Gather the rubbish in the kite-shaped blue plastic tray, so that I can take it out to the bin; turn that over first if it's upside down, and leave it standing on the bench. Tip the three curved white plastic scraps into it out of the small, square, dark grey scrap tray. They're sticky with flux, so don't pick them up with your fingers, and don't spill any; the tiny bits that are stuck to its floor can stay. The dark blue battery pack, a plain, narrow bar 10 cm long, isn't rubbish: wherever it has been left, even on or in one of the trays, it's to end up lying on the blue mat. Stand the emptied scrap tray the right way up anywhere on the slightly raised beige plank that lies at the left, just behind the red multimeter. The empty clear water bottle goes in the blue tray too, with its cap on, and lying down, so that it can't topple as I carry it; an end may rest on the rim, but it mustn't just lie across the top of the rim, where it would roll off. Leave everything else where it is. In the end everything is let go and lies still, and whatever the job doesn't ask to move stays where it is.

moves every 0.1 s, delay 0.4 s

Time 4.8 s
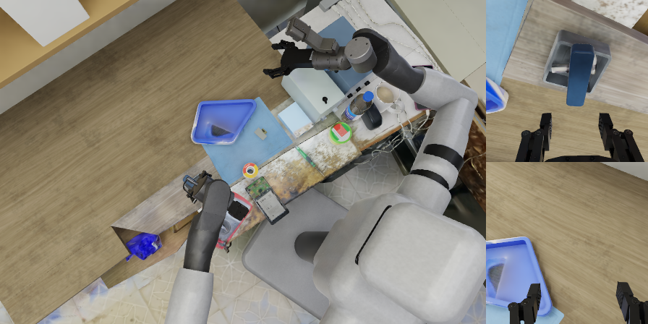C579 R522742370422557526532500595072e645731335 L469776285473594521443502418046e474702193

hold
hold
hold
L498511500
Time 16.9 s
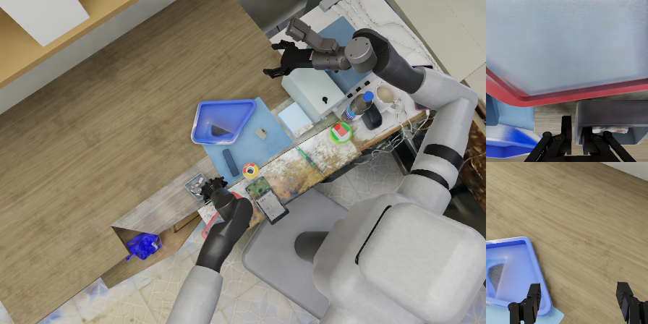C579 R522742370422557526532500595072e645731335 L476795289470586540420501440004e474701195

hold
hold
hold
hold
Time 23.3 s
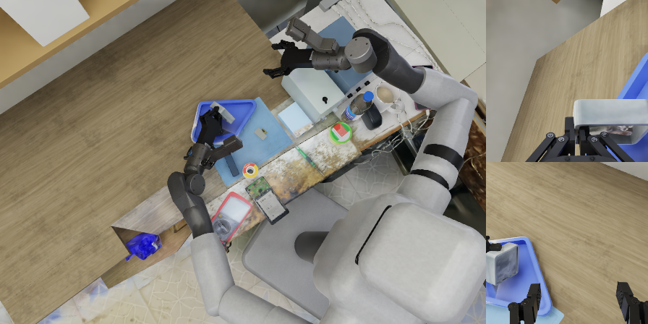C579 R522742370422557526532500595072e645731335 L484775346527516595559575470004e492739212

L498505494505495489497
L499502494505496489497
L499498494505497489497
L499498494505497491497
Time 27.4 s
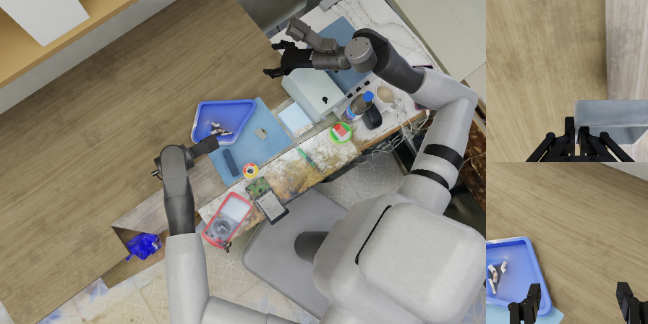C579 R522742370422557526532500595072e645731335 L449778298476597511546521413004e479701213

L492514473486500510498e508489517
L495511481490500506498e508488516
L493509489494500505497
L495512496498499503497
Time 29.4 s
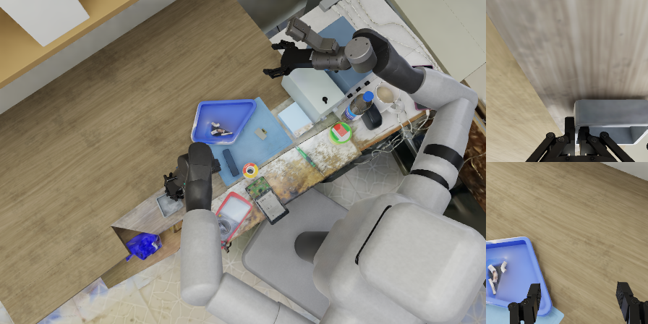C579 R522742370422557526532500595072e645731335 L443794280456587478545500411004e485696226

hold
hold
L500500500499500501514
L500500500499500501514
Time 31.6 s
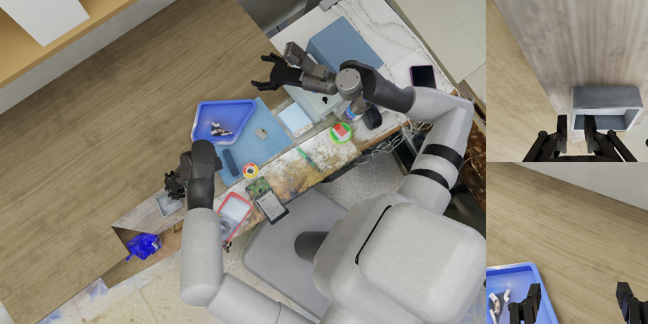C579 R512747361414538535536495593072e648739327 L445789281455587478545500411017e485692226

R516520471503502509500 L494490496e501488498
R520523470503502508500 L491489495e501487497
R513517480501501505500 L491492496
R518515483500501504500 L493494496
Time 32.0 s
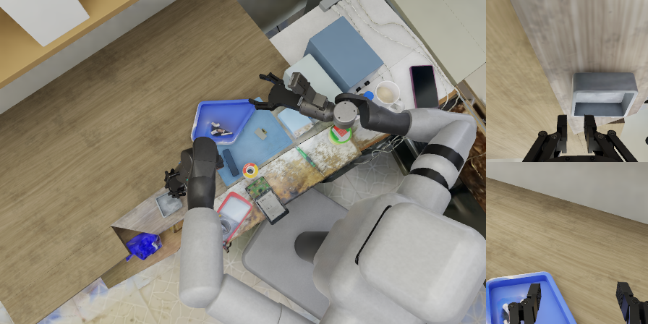C579 R513752352411521540540494592072e652743318 L446785281455587478545500411017e485689226

R525509482502502506500 L492495495
R530515478501502505500 L489493494
R521512485500502503500 L492495495
R523509487500502502500 L491495495
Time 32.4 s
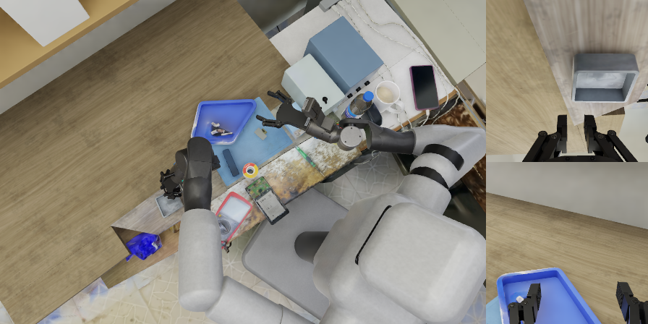C579 R520757342410507543543494590072e660741308 L443781280455587478545500411017e485686225

R529504486501502503500 L490495495
R534507484501503503500 L488494494
R524505490501502502500 L491496495
R525506490499502501500 L491496495
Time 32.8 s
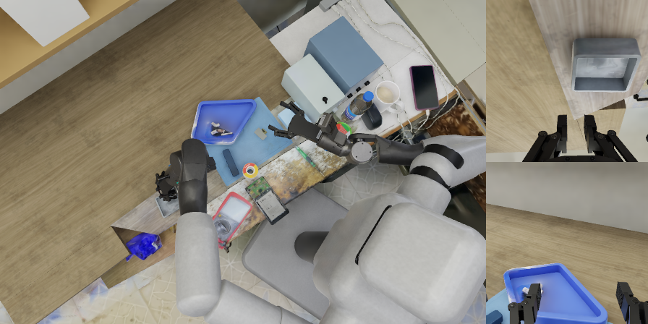C579 R528760335411501545545495589072e665737302 L440779278455587478545500411017e484685223

R531502489500503502500 L490496495
R535504486500504501500 L489495494
R525504491 L492496495
R526506493499503500500 L492496496
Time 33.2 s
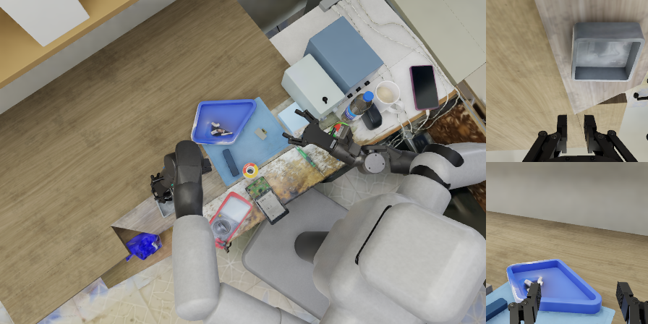C579 R540761330412495548548496588072e672730296 L437778276456587478545500411017e484684222

R531505492499504501500 L491496495
R536508490498505499500 L490496494
R526506493499503499500 L492497496
R526508495499504499500 L492497496
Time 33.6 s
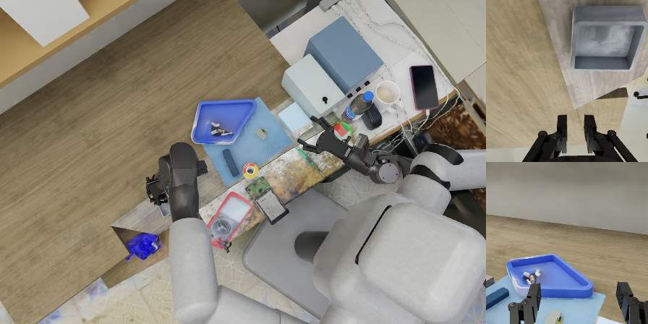C579 R552761325414493551552497586072e676722290 L434776275456587478545500411017e483683220

R531510496498506499500 L492497495
R536513496497507498500e504483488 L491496495
R526510497498504499500e502488496 L493497497
R525511500498505499500 L493497496
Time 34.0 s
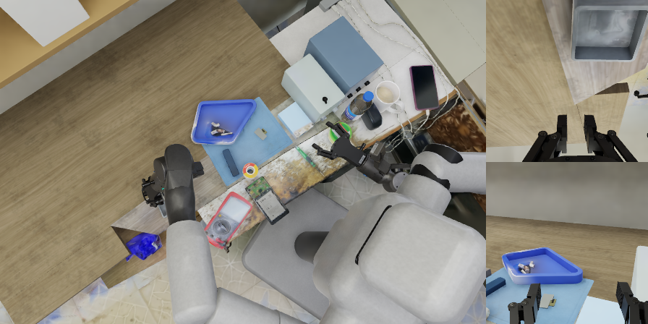C579 R563763322417493556556499583072e678715285 L432775274456587478545500411017e483683219

R531513504498507498500 L492497495
R535515505498508498500 L491497495
R525511503499505498500 L493498497
R524509508499505498500 L494498497
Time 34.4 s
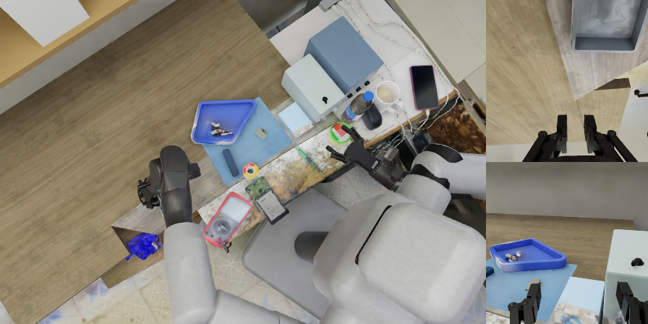C579 R575767321422496562562501578072e679710280 L429774272456587478545500411017e482682218

R528509515499507499500e501496504 L494498497
R530510516499508499500 L493497496
R522508511500506499500 L494498497
R517505511500505499500 L495498497
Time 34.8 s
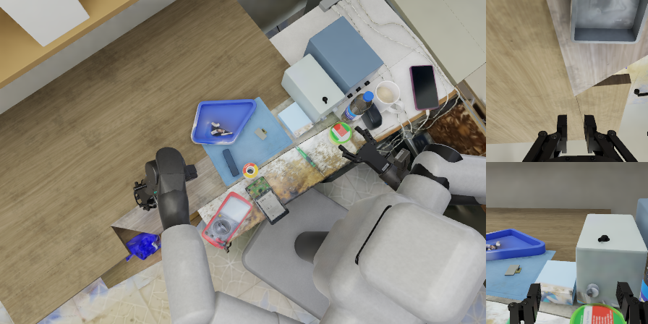C579 R586771324428499569569501572072e680708277 L427773271456587478545500411017e482682218

R515503513500504499500 L495499498
R512502512500503499500 L495499498
R510502509500503500500 L496499498
R508501507 L497500498
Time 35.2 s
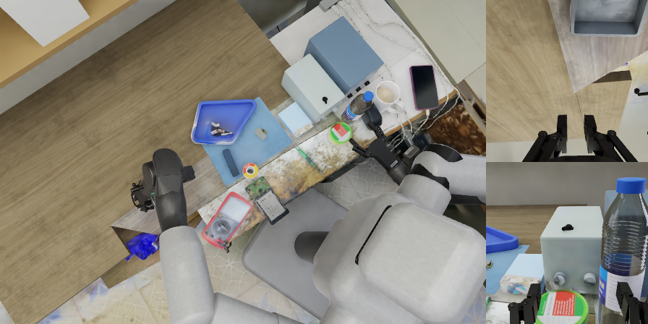C579 R596774329435500576576501565072e680707278 L426772270456587478545500411017e482682217

R507501506500502500500 L497500498
R506501506 L497499498
R506501506501502499500 L497499498
R506501506 L497499499
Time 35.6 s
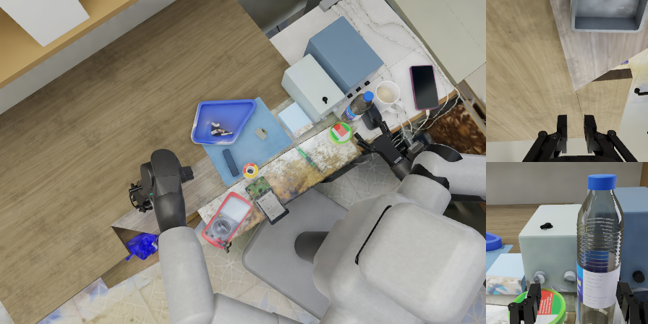C579 R600775333438500578578501562072e680706279 L425772270456587478545500411017e482682217

R506501505500502500500e500500506 L497500499
R504501503 L498500499
hold
hold
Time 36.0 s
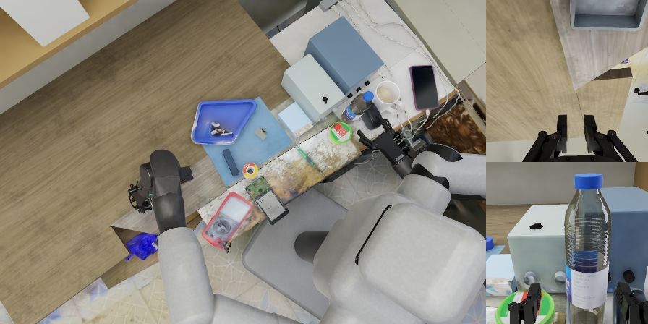C579 R602775335439500580580500561072e680706280 L425772270456587478545500411017e482682216

hold
hold
R493497512
R488495521
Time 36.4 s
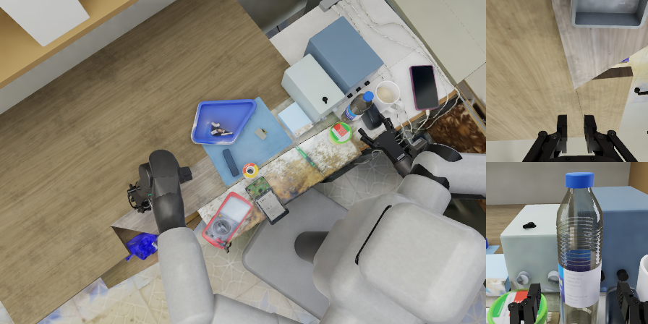C579 R603776336440500580580500560072e680706282 L424772269455587478545500411017e482682216

R486492521
R488495517
R489498514
R491499512
R493499509
R494499508e500503499
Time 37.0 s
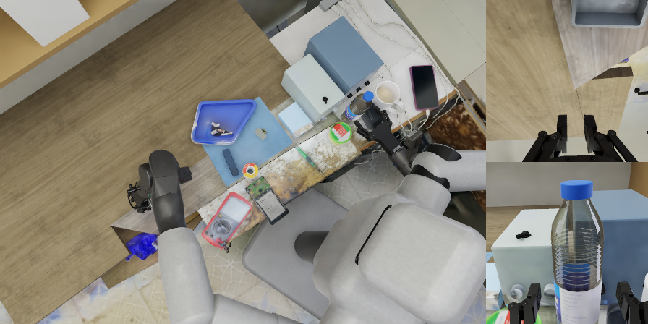C579 R600774342441501580580500559072e680707288 L424772269455587478545500411017e482682216

R495499507e500503497
R495498507
R495499506
R494499506
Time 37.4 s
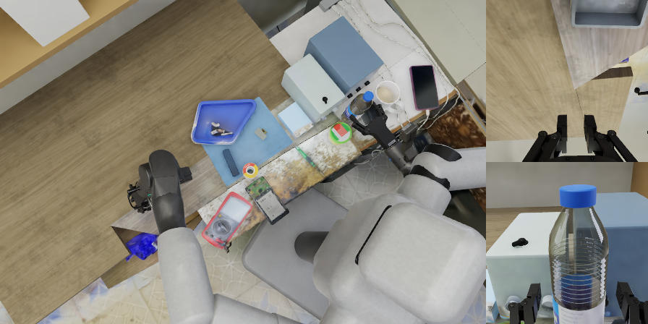C579 R596774347440501580580500560072e679708292 L424772269455587478545500411017e482682216

R496499504
R498499502501499500460
R499499500500499500460e501500494
R499499500500500500460e501500494
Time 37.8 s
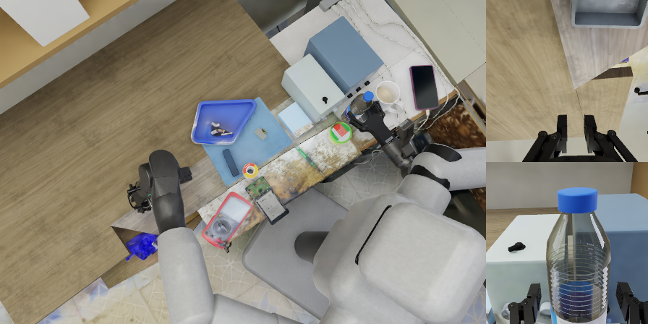C579 R594774350441500581581500559072e679709292 L424772269455587478545500411017e482682216

R501499501500501500460
R501500500500500500460
R500500500500500500460
hold
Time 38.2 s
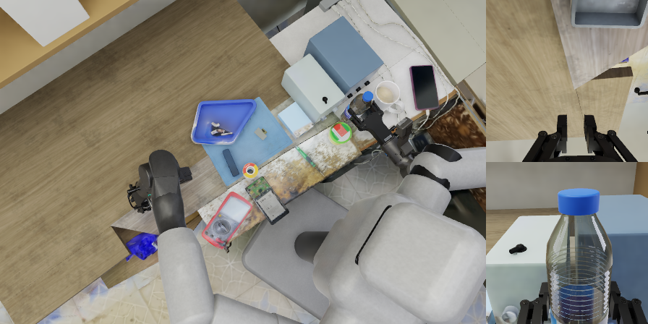C579 R594774350440500580580500560052e679709292 L424772269455587478545500411017e482682216

hold
hold
hold
R500485500
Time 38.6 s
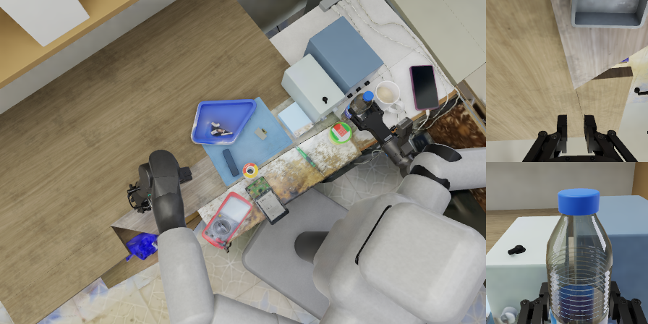C579 R594774350440500580580500560052e679709291 L424772269455587478545500411017e482682216

R500470500
R497459493501496501490
R495455487501493501490e493480391
R495464481503491502490e484495388
R490470475504487504490e479501417
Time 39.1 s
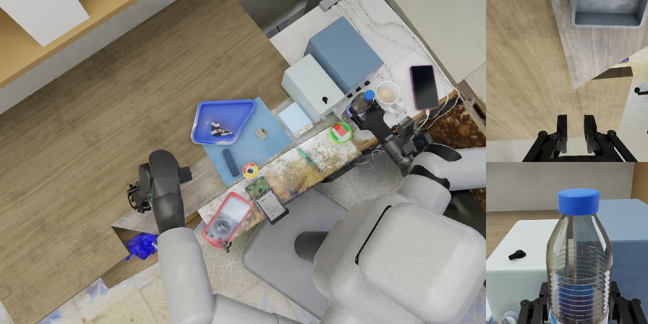C579 R594768350440500580580500560052e679706285 L424772269455587478545500411017e482682216

R490479477503488504490e484501452
R487487480503489503490
R480491475502487503490
R482494476501488502490e497503494
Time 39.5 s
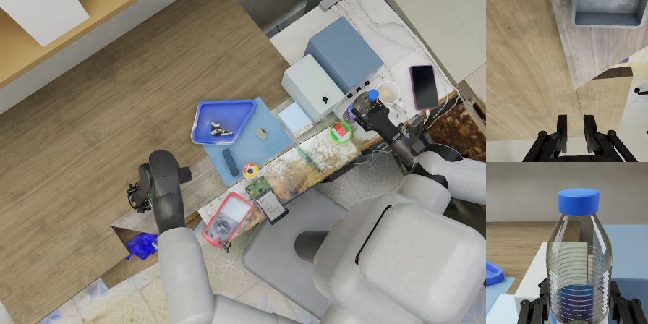C579 R590757343431498572572501569052e678700265 L424772269455587478545500411017e482682216

R479498478500488502490e496509493
R475499480501487502490
R476499482501488502490
R473504486500488501490e498521502
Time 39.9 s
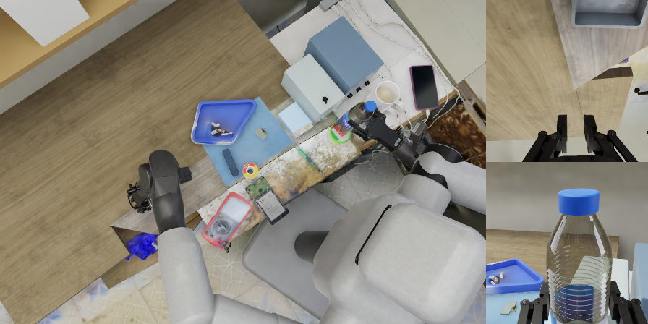C579 R583751331417492556556502583052e675701256 L424772269455587478545500411017e482682216

R468508488500488500490e496529502
R467506491501489500490
R478504493500493500490
R477505496500493499490
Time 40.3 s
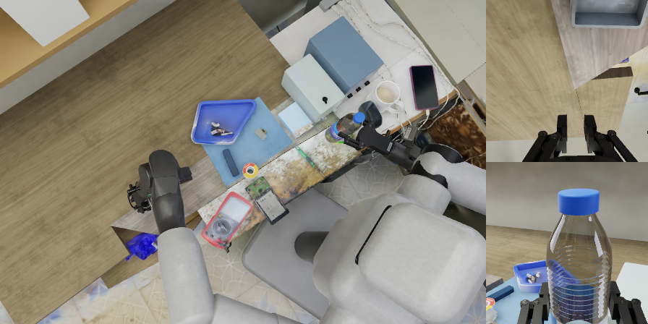C579 R572752324409491540540503592052e675706257 L424772269455587478545500411017e482682216

R470508496500491498490e496529512
R464508497501490498490e494534516
R476504499501494499490
R476504499501495498490
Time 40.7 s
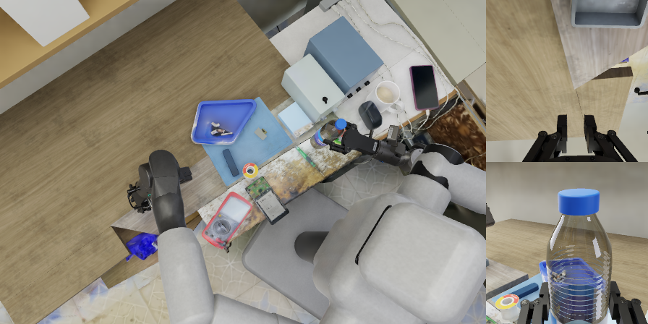C579 R562755321405492529529502596052e674716261 L424772269455587478545500411017e482682216

R469508498501493496490
R463506497501492496490
R475503498501495498490
R475503499501495497490
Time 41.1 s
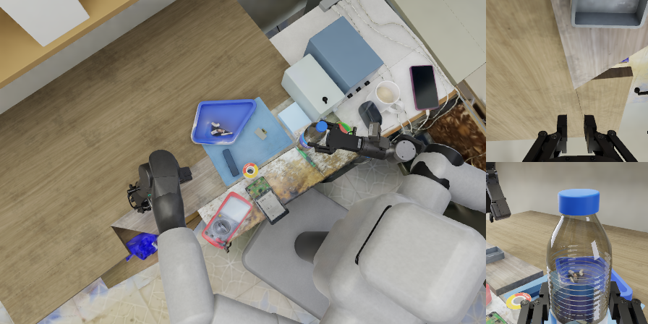C579 R551759320402496518518501598052e673726267 L424772269455587478545500411017e482682216

R469507499501493493490
R463505499502492493490
R475501499502495496490
R475501499502495495490
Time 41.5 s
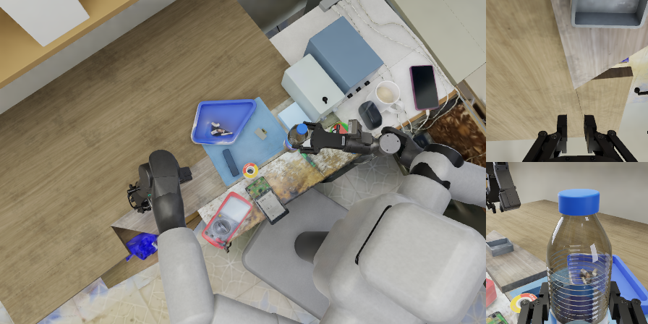C579 R539762319400502509509499600052e670734276 L424772269455587478545500411017e482682216

R468505499502493491490
R465501500503493491490
R465501503504493489490
R464501505505491486490e465512557
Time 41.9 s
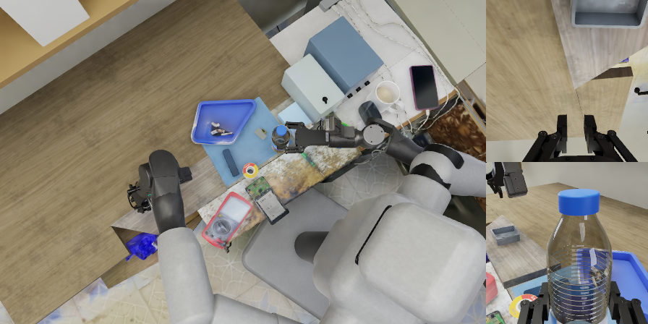C579 R527764319401512501500498600052e664742288 L424772269455587478545500411017e482682216

R475497505504494492490e475506541
R478497507505494491490
R476503509505493485490
R473496514507492485490
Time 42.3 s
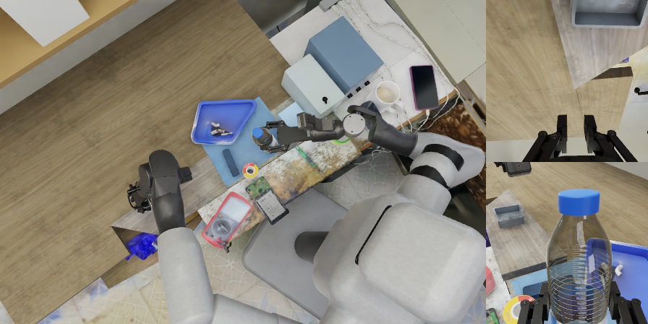C579 R514767319405531491488495599052e654748304 L424772269455587478545500411017e482682216

R475496514507492485490
R476497515507493484490
R477498515507494484490
R478499514507494483490
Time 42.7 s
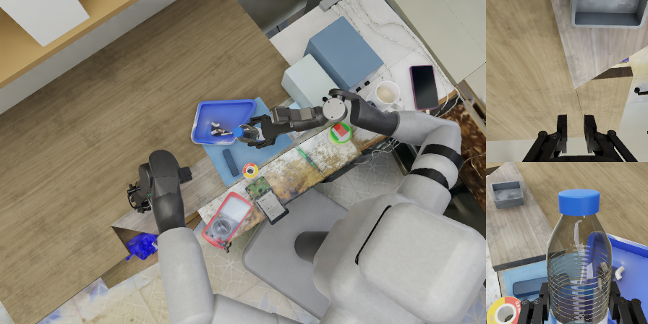C579 R505767322414548484478492597052e639748322 L424772269455587478545500411017e482682216

R478501514508494483490
R477503514508495483490
R477506512508496483490
R476510512509496483490
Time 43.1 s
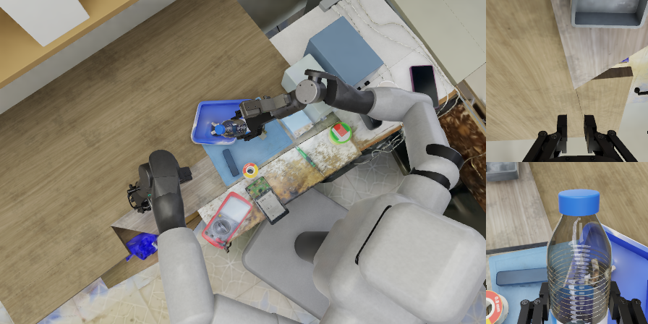C579 R498768327428567482467491594052e621744336 L424772269455587478545500411017e482682216

R476512511509497483490e445460509
R478516511509498482490
R479517512510498482490
R480523511511498483490
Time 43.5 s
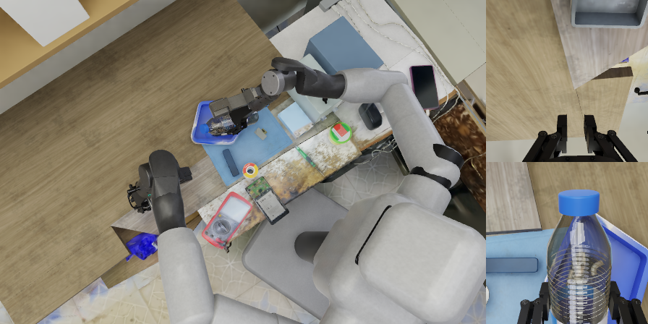C579 R488771332451586486457490590052e597730346 L424772269455587478545500411017e482682216

R483525510510499485490
R490519508507500490490
R496516506504500495490
R499516504e494499496
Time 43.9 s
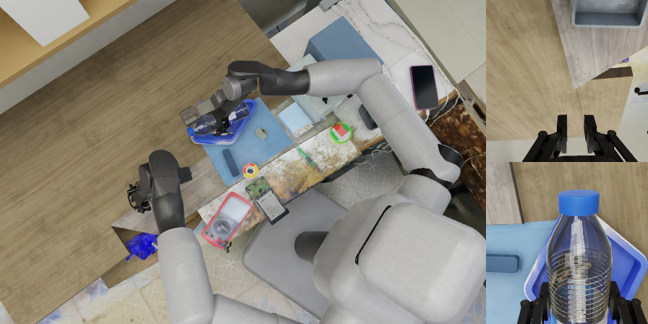C579 R479778335474597496451490587052e576718345 L424772269455587478545500411017e482682216

R500517502e496500497
R500513504
R499510503
R500510501501500499490
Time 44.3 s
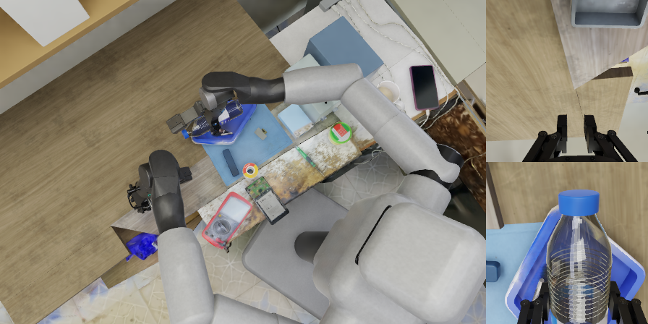C579 R476786336483599501450491586052e566714339 L424772269455587478545500411017e482682216

R500509501
R500508501
R500509502
R500508502
